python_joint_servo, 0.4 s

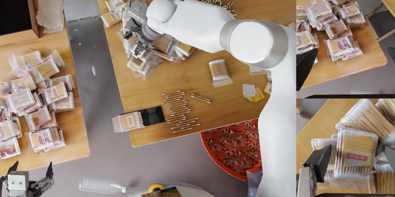R joints -144 -80 67 60 113 -35 -17, 615 -50 73, 13 22 -97, 72 -69 -6, 74. L joints 121 -68 -70 -136 -27 29 28, 292 337 175, 77 -21 -60, -25 -97 1, 98. Camera 110 38 1265, 26 -6 -96, -23 -97 0
right.servo_j([-2.512, -1.394, 1.162, 1.053, 1.969, -0.619, -0.292])
right.gripper.move(0.074)
left.servo_j([2.111, -1.193, -1.222, -2.382, -0.479, 0.500, 0.489])
left.gripper.move(0.098)

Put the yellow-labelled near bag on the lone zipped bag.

right.servo_j([-2.507, -1.394, 1.159, 1.055, 1.970, -0.618, -0.296])
right.gripper.move(0.037)
